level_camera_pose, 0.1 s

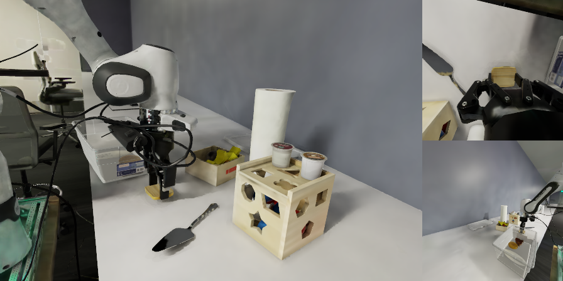R -119 336 597, -3 100 1, -57 -2 82, 65. Camera 359, 1 31 95, 100 -5 0
R470584399497600501443498582065

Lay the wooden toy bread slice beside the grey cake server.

R472587397500600500443500582026
